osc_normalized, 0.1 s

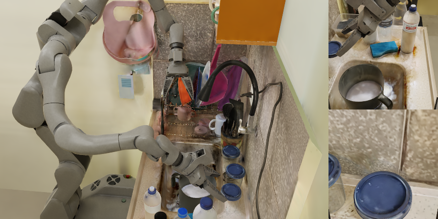R 681 -369 241, 72 13 -68, 18 -98 -1, 119. L 480 -40 442, 10 -76 -64, -99 -12 0, 119. Camera 553 -1302 1246, -9 82 -56, 99 11 0

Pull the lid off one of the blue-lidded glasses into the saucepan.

[0.062, 0.013, -0.077, 0.000, 0.000, 0.000, -1.00, 0.000, 0.000, 0.000, 0.000, 0.000, 0.000, -1.00]
